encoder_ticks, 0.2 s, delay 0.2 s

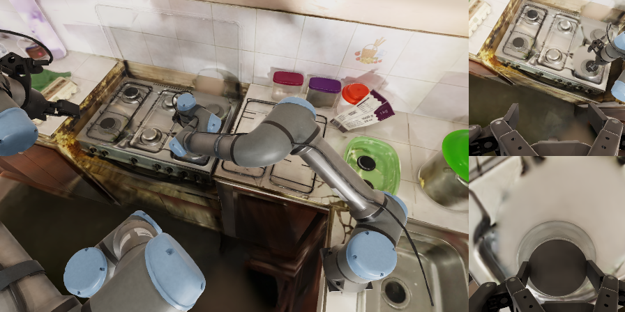R joints -39 -150 -61 -54 89 9, 627 162 -73, 6 5 -100, 66 -75 0, 76. L joints -46 -53 -110 -85 71 40, 368 442 435, 48 1 -88, 0 -100 -1, 88. Camera -139 -22 956, 55 -1 -83, -5 -100 -2
1599,338,1349,1437,3064,2147,76,1528,1448,793,1076,2857,2503,88

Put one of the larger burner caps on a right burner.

1599,332,1348,1441,3064,2147,63,1528,1448,793,1076,2857,2503,88
